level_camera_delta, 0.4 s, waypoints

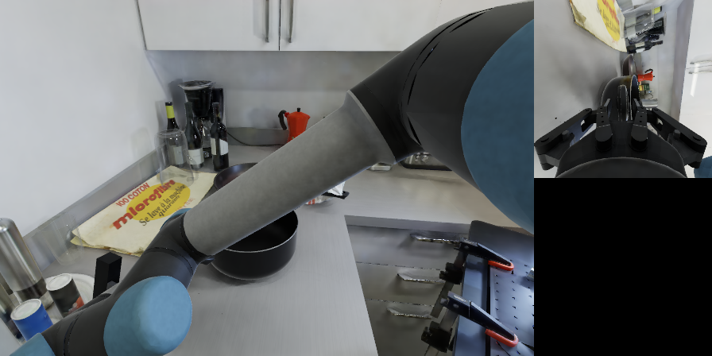R -162 393 412, 27 29 92, 23 -95 23, 42. Camera 921, 0 45 90, 100 0 0

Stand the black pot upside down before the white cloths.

R504503511500501499500
